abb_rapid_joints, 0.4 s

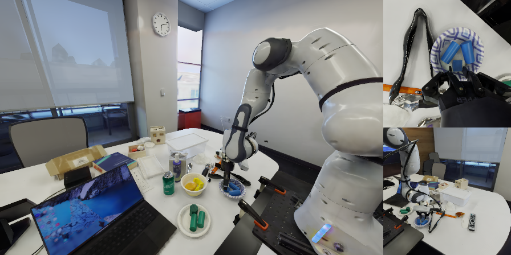R joints -25 44 5 -140 -17 177 -33, 380 -87 32, -10 10 -99, -46 88 13, 39. Camera 87 492 612, 67 -65 -34, -69 -73 3
MoveAbsJ [-25.3,44.2,5.3,-139.9,-16.8,177.4,-33.2], vmax, fine, tool0;
g_MoveTo 39.4;

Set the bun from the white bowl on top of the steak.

MoveAbsJ [-28.5,35.0,11.3,-143.2,-16.6,171.7,-34.4], vmax, fine, tool0;
g_MoveTo 80.6;
